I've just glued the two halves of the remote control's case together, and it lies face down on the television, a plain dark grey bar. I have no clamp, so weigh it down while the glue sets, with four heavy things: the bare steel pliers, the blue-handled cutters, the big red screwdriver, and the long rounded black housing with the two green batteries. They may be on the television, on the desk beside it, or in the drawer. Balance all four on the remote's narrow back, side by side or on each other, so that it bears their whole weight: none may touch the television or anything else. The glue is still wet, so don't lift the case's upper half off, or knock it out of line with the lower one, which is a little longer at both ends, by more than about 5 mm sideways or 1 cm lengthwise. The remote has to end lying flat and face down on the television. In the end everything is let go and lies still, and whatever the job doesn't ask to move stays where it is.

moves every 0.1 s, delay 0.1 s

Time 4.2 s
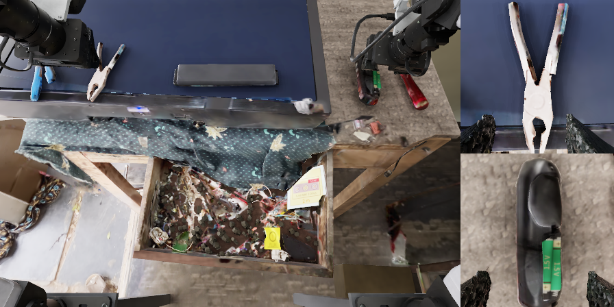C565 R583625363505592538599500486070 L431601347504592538600499491051

R502521515501497500500 L503521513
R502514514502497500500 L502518510
R501511511502497500500 L501516507
R501509509502497500500 L500515505
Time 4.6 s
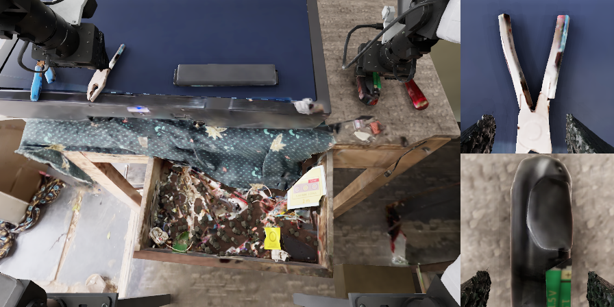C565 R583631367505592538599499487070 L432605351504592539600499491051

R501509507 L499515503
R501507505 L499513500
R501507504 L499514499
R501507504 L499515498
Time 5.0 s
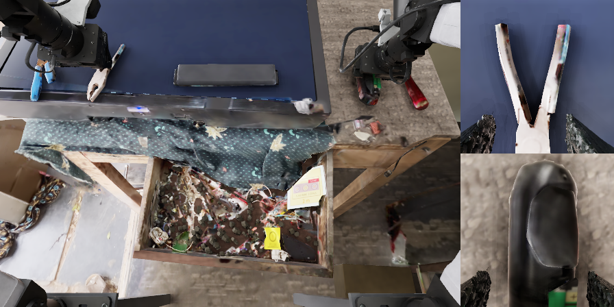C565 R583634368506592539599499488070 L432607353504592540600499491051

R501507503 L499516497497500501500
R501507502 L499517496496500501500
R501506501 L499517495496500501500
R501504500 L499514494497500500500
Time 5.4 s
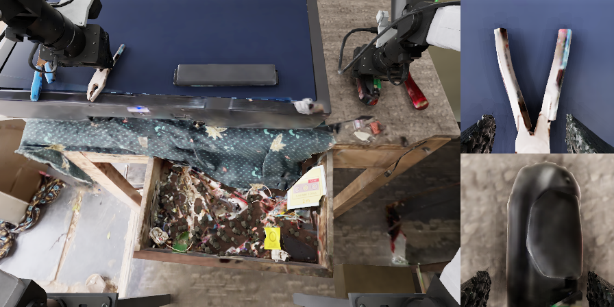C565 R584636369506592539599499488070 L432608354504592540600499491051

R501503500 L499512494
R501503499 L499511494
R501503499 L499511493
R501503499 L499510493
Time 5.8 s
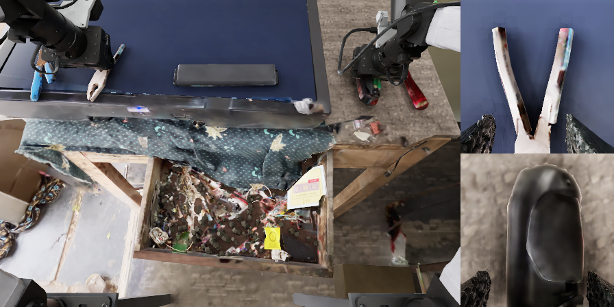C565 R584636370506592540599499488070 L432609354504592540600499491051

R501503499 L499509494
R501502499 L499504497
hold
hold
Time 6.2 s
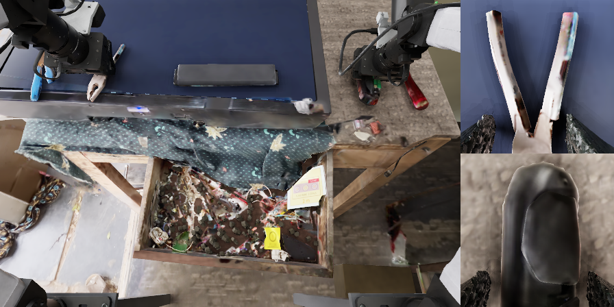C565 R584636370506592539599499489070 L432611352504592538600499491051

R498501499
R498501499
hold
hold
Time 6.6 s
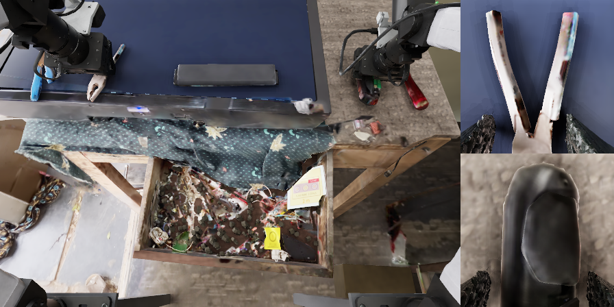C565 R584636370505592540599499489070 L432611352504593538600499491051

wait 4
R499500499499501500460 L500500499500501500460
R500501498499501500460 L500500499500501501460
R500501499499501500460 L499500499500500501468
R501501499499501500460 L499499500500500501469
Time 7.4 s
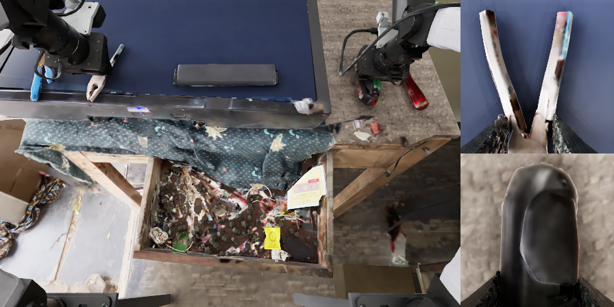C565 R584636370505592540599499489047 L432611352505592538600499491033

R500500499499500500460 L498499500500500501469
R500500499499501500460
R500496498 L499496499
R500492498 L500493499
R495479493499500500490 L505485497
R489466489500499501490 L510477495
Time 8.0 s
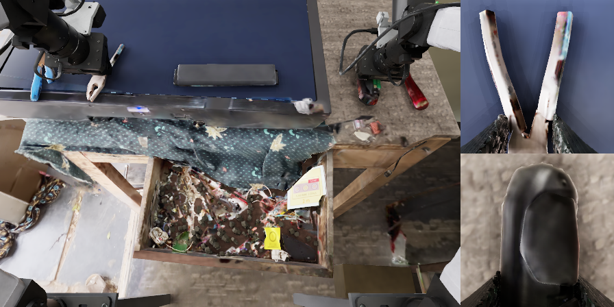C565 R584636369505592539599499489047 L432611352505593538600499491033

R480450480500498501490 L521469491
R469433472501496500490 L532462488
R459420469503495500490 L541459487
R456417466505495500490 L543457484503498499490
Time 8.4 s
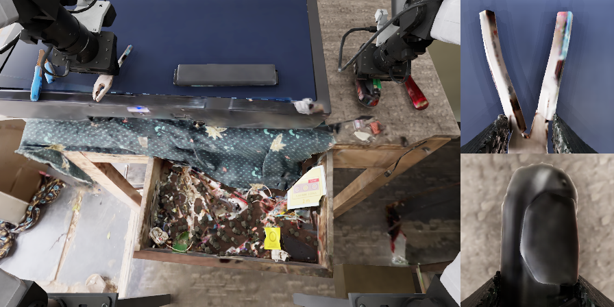C565 R577626364503593536600500493047 L441608349504594534599500488033

R457424463504496500490 L542457484504496498490
R460434460502498499490 L540458485505495498490
R459441459500498498490 L532463488505495498490
R456442460501499498490 L526469491504495498490
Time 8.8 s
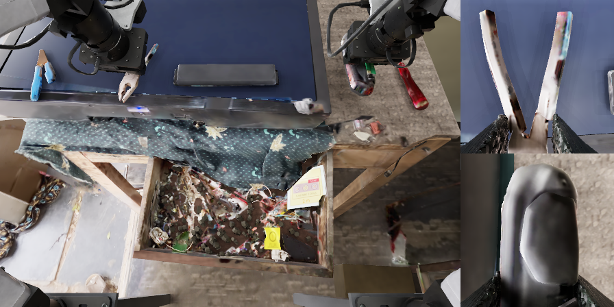C565 R561609354499593537600501500047 L456603344504594534599501486033

R453444466503499498490 L515473496504495498490
R452445471505499498490 L509476499504495499490
R458456479506501499490 L503480501504496499490
R465467485506502499490 L501482501503497499490
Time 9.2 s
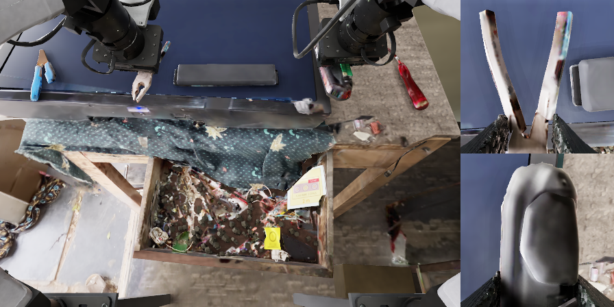C565 R542600346497594535600501506047 L460600343504594535599500488033

R480476491505503499490 L501483501503497499490
R490481496505504498490 L500483501503498499490
R499483500505504498490 L501483502503498499490
R503485501505504498490 L501483502504498499490
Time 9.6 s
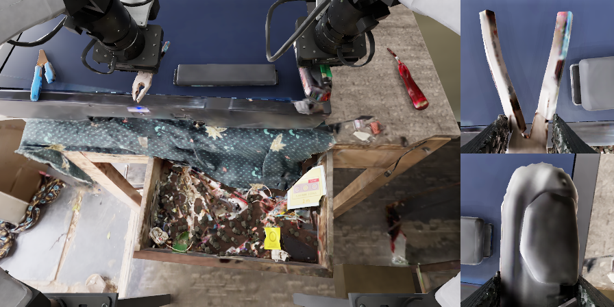C565 R536598343497593536600501505047 L460600343503594535599501489033

R503486501505503498490 L501485502503498499490
R503486501505502498490 L501490500
R502486501504501498490 L500493499
R502486501504501498490 L500495499
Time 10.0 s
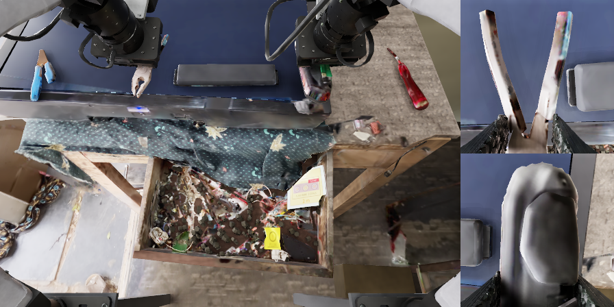C565 R536598344498593537600500504047 L461597344503593537600500491033

R502487501504501499490 L500497499
R501489501504501499490 L500497500
R501491500 L500497500
R501491500 L500497500
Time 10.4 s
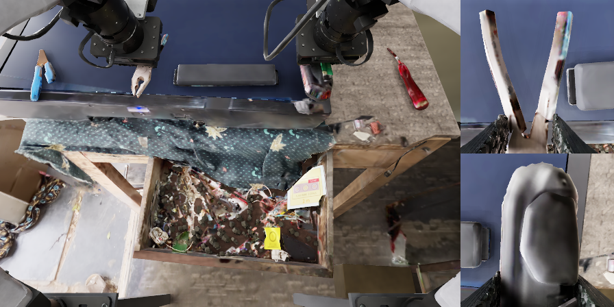C565 R536597344501592538600498503047 L461597343503593536600500491033

R500492500 L500497500
R500492500
R500493500
R500495500
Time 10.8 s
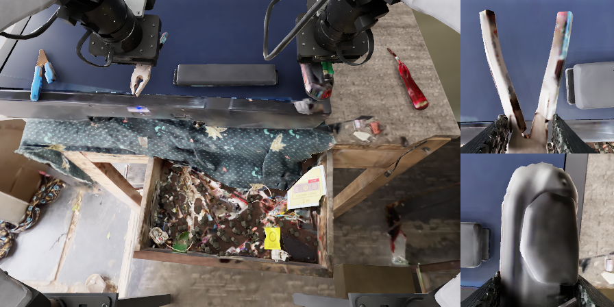C565 R536595344501592540600498503047 L461596343503593537600500491033

hold
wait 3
R496502501 L503502502
R493502502 L506502502
R483503504 L514503505
